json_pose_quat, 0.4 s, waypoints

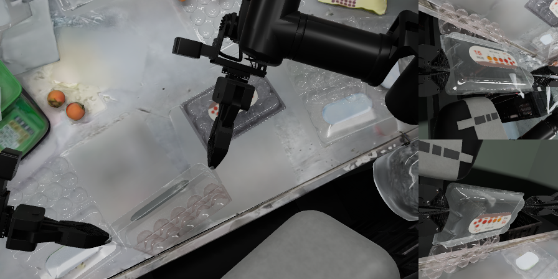R 299 -18 263, -72 60 -34, 44 3 -90, 0. L 250 221 256, -51 -79 -34, -42 -12 90, 0. Camera 201 32 1025, 18 -8 -98, -40 -92 0
{"right": {"position": [0.299, -0.018, 0.263], "rotation": [0.552, -0.678, -0.457, 0.161], "gripper": 0.000}, "left": {"position": [0.250, 0.221, 0.256], "rotation": [0.569, 0.744, -0.342, -0.079], "gripper": 0.000}}

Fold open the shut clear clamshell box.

{"right": {"position": [0.296, -0.008, 0.266], "rotation": [0.562, -0.665, -0.464, 0.164]}, "left": {"position": [0.256, 0.212, 0.264], "rotation": [0.581, 0.733, -0.346, -0.071]}}
